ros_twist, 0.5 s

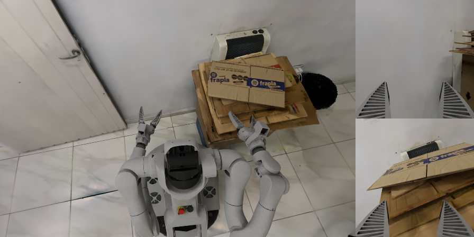R 249 -338 848, 93 -1 -38, -13 -95 -28, 119. L 419 155 691, 97 -26 -2, -26 -96 -3, 119. Camera -195 30 1735, 46 -3 -89, -8 -100 -1

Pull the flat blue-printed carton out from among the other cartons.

right_twist: {linear: {x: 0.000, y: 0.000, z: 0.000}, angular: {x: 0.00, y: 0.00, z: 0.00}}
right_gripper: {position: 0.119}
left_twist: {linear: {x: 0.052, y: -0.257, z: 0.220}, angular: {x: 0.37, y: -0.96, z: -0.72}}
left_gripper: {position: 0.119}
